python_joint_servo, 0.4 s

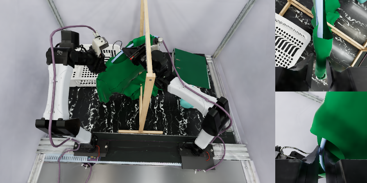R joints 45 102 90 16 7 67, 391 111 401, 78 62 7, 29 -26 -92, 9. L joints 0 88 111 -75 42 37, 321 211 355, 46 -67 -59, -81 -59 4, 25. Camera -135 45 918, 50 0 -87, 3 -100 2
right.servo_j([0.790, 1.772, 1.568, 0.272, 0.128, 1.165])
right.gripper.move(0.009)
left.servo_j([-0.007, 1.536, 1.940, -1.316, 0.726, 0.652])
left.gripper.move(0.025)

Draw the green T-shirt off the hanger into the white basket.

right.servo_j([0.779, 1.776, 1.564, 0.303, 0.125, 1.263])
right.gripper.move(0.000)
left.servo_j([-0.008, 1.526, 1.928, -1.294, 0.728, 0.656])
left.gripper.move(0.001)
